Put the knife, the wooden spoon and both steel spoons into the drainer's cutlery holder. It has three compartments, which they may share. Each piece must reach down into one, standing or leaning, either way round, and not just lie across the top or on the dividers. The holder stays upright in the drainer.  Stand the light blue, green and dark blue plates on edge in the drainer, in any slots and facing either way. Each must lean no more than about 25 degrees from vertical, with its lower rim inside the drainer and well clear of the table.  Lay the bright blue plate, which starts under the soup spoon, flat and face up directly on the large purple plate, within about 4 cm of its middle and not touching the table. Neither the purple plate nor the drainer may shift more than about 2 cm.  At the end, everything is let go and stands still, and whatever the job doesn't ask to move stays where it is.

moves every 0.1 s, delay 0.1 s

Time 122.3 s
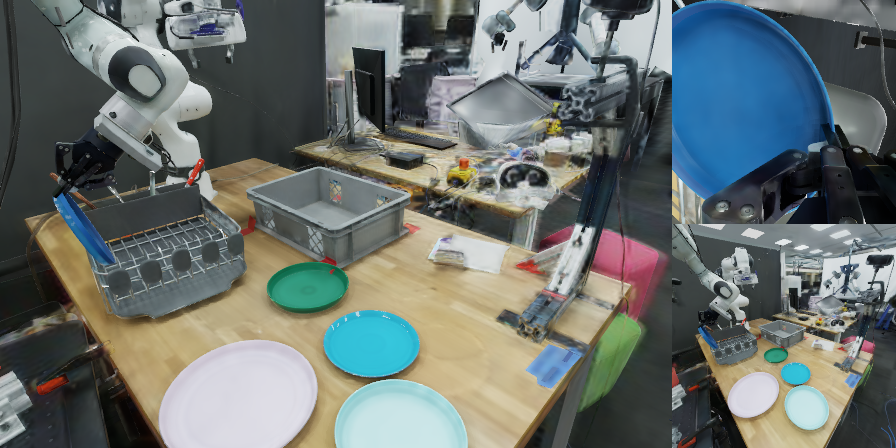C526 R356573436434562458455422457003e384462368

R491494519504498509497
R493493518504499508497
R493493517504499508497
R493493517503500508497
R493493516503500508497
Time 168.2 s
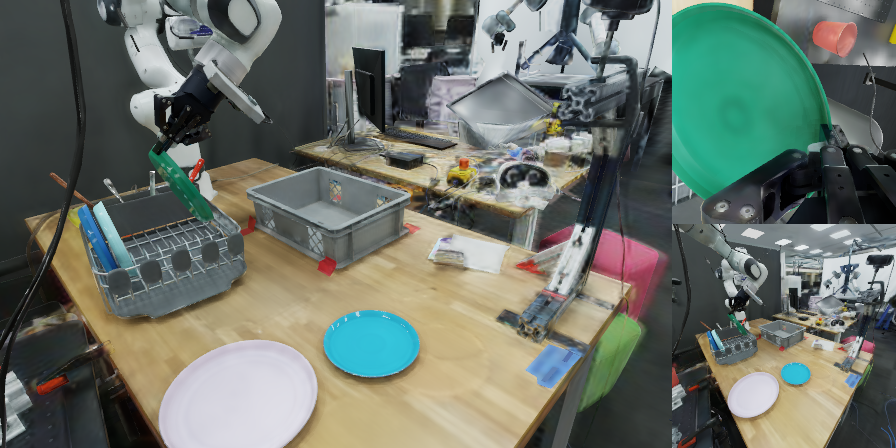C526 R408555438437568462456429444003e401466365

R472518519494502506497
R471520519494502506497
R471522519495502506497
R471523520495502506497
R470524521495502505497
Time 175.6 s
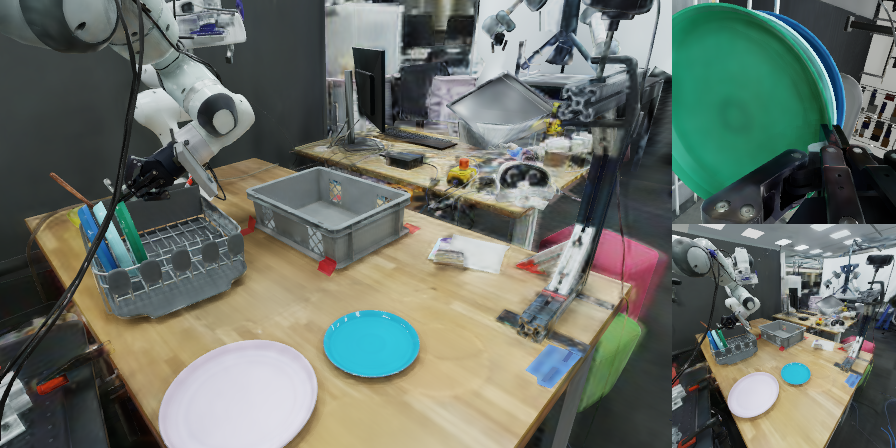C526 R374584455422545455471412462003e406492387

R502501501500498503497
R502502502
R501503502
R500502501
hold
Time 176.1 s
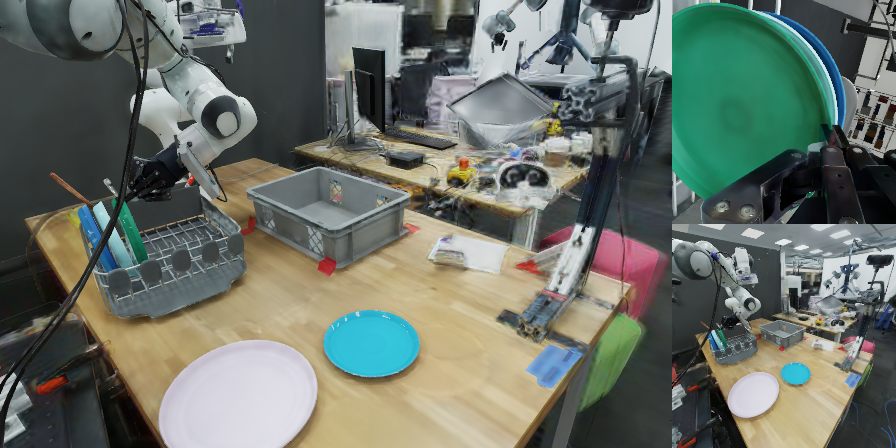C526 R375585455422543454474411462003e407494388

hold
R499498500
R499497500
R500498499
R500498499
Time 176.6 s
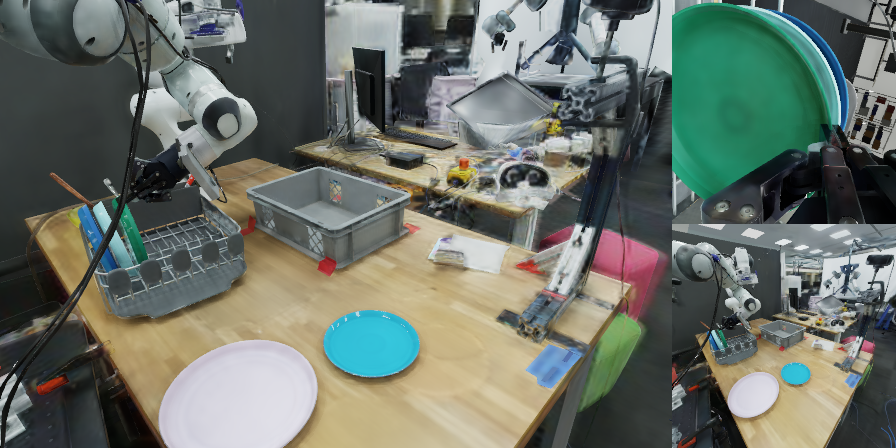C526 R375585455422542454475411462003e407495388

R500499499
R500499499
hold
R500499499499500499523
R500499499499500499523
R500499499499500499523
R500499499500500499511
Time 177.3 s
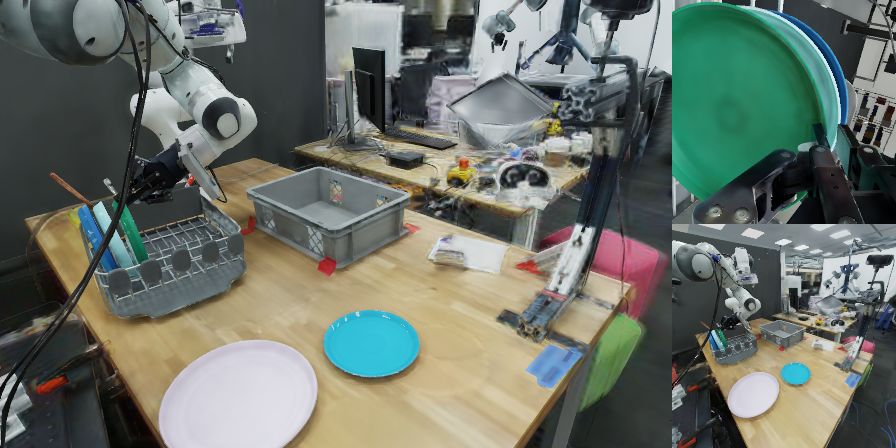C526 R375585455422542453475411462020e407495388

hold
hold
hold
hold
hold
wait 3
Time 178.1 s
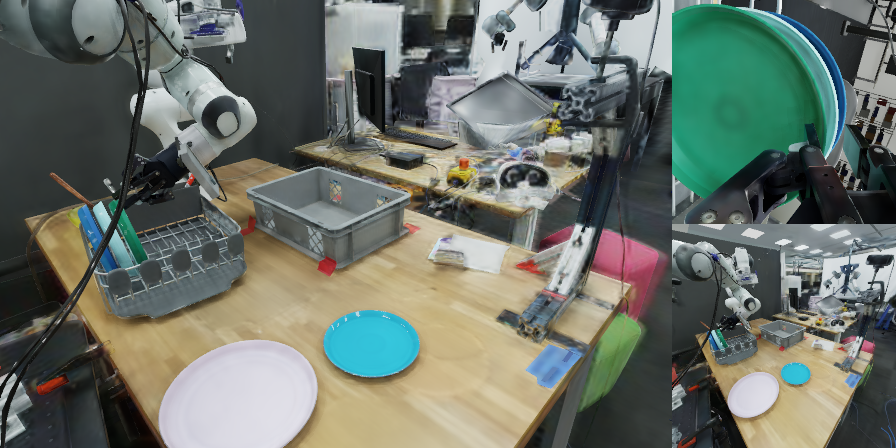C526 R375585455423543453474411462026e407494388

hold
hold
hold
hold
hold
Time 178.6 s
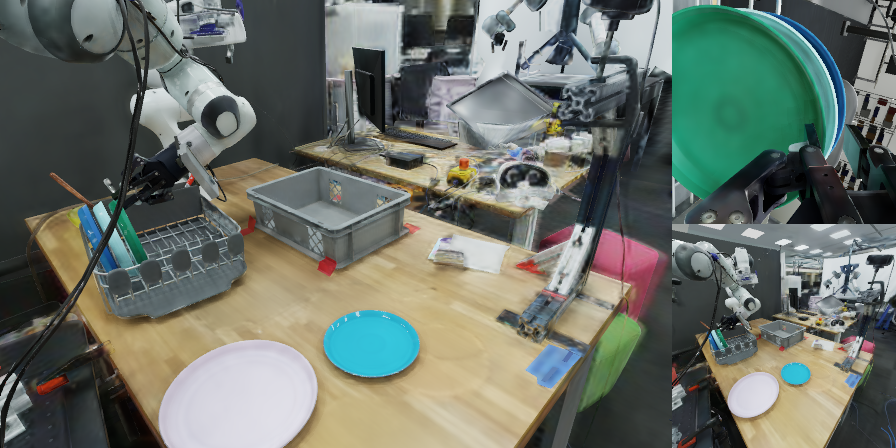C526 R375585455423543453474411462026e407494388

hold
R509497505504502494500
R517493509508504487500
R530490501509506482500
R540487490507507479500
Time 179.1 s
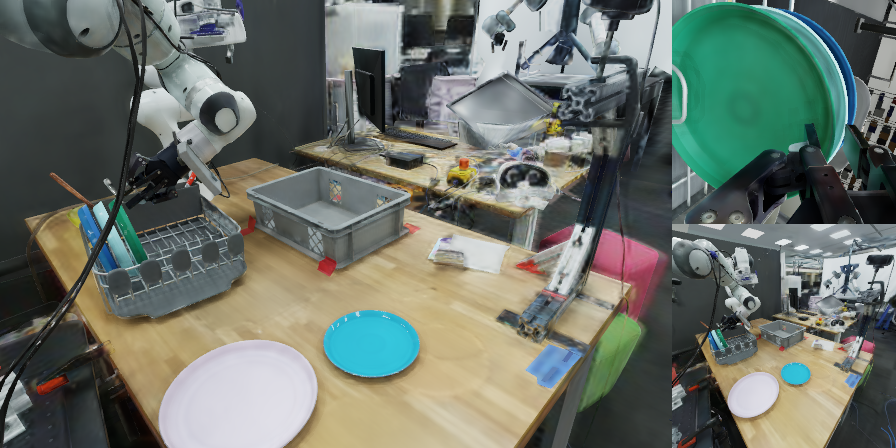C526 R378585458426552459465417458026e406489386

R535488484504506483500
R537491479502507483500
R538495477501508482500
R532499480501507485500
R534498479501508484500
